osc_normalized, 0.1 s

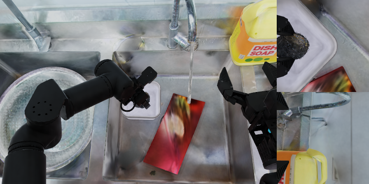R 482 -229 249, 96 14 -25, 14 -99 -1, 108. L 505 86 -141, 18 -4 -98, -71 -70 -10, 46. Camera 153 -1 868, 36 9 -93, 4 -100 -9

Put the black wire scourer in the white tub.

[0.000, 0.000, 0.000, 0.000, 0.000, 0.000, -1.00, 0.006, -0.004, -0.084, -0.002, 0.006, 0.004, 0.36]
